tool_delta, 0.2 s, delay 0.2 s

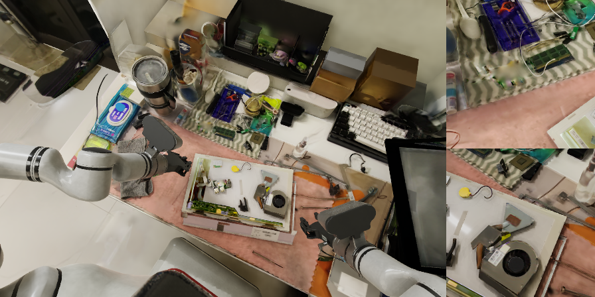R 240 672 72, -14 88 45, 95 0 31, 35. L -110 687 242, 35 87 35, 71 0 -70, 15. Camera 752, 0 92 38, 100 0 0

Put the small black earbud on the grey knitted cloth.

R500500500500500500501 L481487491501499500485
